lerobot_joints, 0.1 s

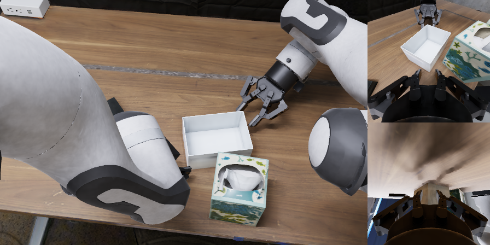R joints -5 65 4 -58 31 80 -9, 605 -136 47, -58 58 -58, -71 -70 1, 40. L joints -9 14 -15 -143 -143 161 118, 440 30 63, 46 -48 -75, -72 -70 0, 40. Camera 88 -16 796, 54 5 -84, 10 -100 0
{"right_j1.pos": -5.3, "right_j2.pos": 65.4, "right_j3.pos": 4.1, "right_j4.pos": -58.0, "right_j5.pos": 30.6, "right_j6.pos": 79.8, "right_j7.pos": -8.9, "right_grip.pos": 47, "left_j1.pos": -9.5, "left_j2.pos": 14.0, "left_j3.pos": -15.5, "left_j4.pos": -142.8, "left_j5.pos": -142.7, "left_j6.pos": 161.0, "left_j7.pos": 117.6, "left_grip.pos": 47}

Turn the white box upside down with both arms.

{"right_j1.pos": -4.8, "right_j2.pos": 61.6, "right_j3.pos": 4.1, "right_j4.pos": -64.4, "right_j5.pos": 31.1, "right_j6.pos": 82.5, "right_j7.pos": -9.7, "right_grip.pos": 46, "left_j1.pos": -10.8, "left_j2.pos": 16.3, "left_j3.pos": -14.8, "left_j4.pos": -139.8, "left_j5.pos": -145.2, "left_j6.pos": 161.8, "left_j7.pos": 119.7, "left_grip.pos": 46}
